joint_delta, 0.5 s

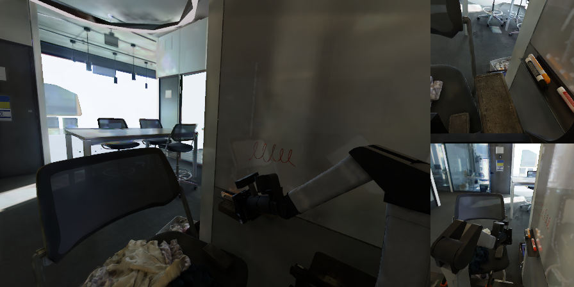R joints -16 92 46 23 4 -11, 423 -146 166, 85 -32 -41, -26 -94 20, 53. Camera 119 418 537, 62 -77 -15, -77 -63 5

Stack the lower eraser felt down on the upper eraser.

R618629471635632548460
